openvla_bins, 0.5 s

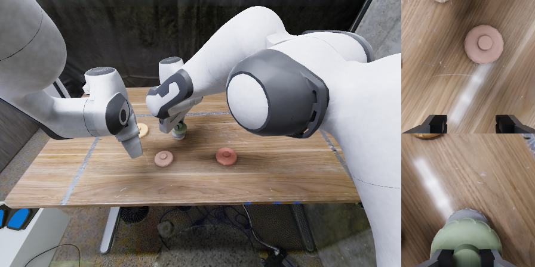R -93 -38 804, 1 69 72, 48 -64 60, 21. L -244 41 669, 1 69 72, 52 61 -60, 42. Camera 629, -1 -69 -72

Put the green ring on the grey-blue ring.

128 130 130 128 128 128 0 128 128 128 128 128 128 140
